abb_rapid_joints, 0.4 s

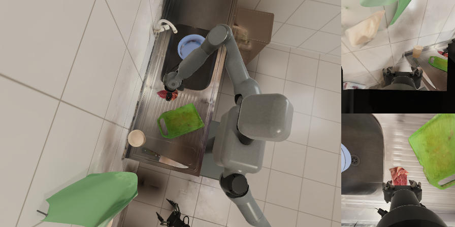R joints 55 40 -116 106 -29 31 -41, 437 -253 142, 11 0 -99, -8 100 -1, 81. L joints 135 -48 -112 -123 -53 35 49, 295 443 368, 74 -32 -59, -39 -92 1, 89. Camera 315 160 1578, 5 -19 -98, -97 -25 0
T_ROB_R: MoveAbsJ [54.7,40.3,-115.9,106.4,-28.7,30.9,-41.2], vmax, fine, tool0;
T_ROB_R: g_MoveTo 81.1;
T_ROB_L: MoveAbsJ [135.1,-48.0,-112.3,-123.1,-52.9,34.5,48.6], vmax, fine, tool0;
T_ROB_L: g_MoveTo 89.4;

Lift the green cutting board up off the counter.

T_ROB_R: MoveAbsJ [61.9,35.4,-116.3,112.1,-23.5,26.8,-46.8], vmax, fine, tool0;
T_ROB_R: g_MoveTo 82.3;
